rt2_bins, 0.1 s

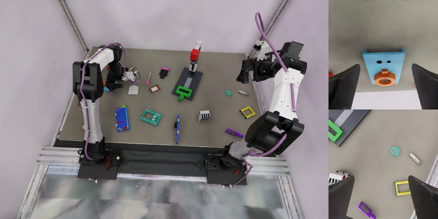R 346 -375 259, 67 29 -68, 35 -93 -4, 88. L 434 315 43, -2 1 -100, -100 7 2, 88. Camera -192 -1 869, 49 1 -87, 4 -100 2

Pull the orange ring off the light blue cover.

0 128 128 128 128 128 128 0 128 128 126 128 128 128 0
